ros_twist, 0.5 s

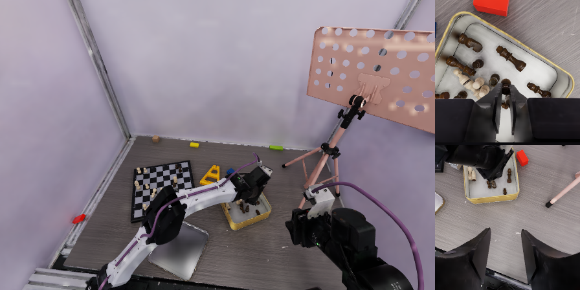R 183 -239 266, 80 29 -52, 34 -94 0, 45. L 369 -147 69, 53 -34 -78, -54 -84 1, 11. Camera -89 -22 828, 71 5 -71, 9 -100 3

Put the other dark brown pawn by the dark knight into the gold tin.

right_twist: {linear: {x: 0.000, y: 0.000, z: 0.000}, angular: {x: 0.00, y: 0.00, z: 0.00}}
right_gripper: {position: 0.045}
left_twist: {linear: {x: 0.001, y: 0.000, z: 0.001}, angular: {x: 0.00, y: 0.00, z: 0.00}}
left_gripper: {position: 0.000}
